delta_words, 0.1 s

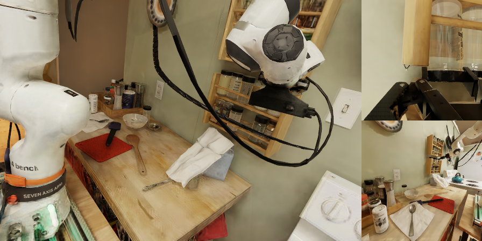R 365 85 654, 53 34 78, -84 6 55, 50. Camera 522, 7 37 92, 98 -19 0

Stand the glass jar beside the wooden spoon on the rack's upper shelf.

R right 2 down 1 near 2 cw 1 close 40
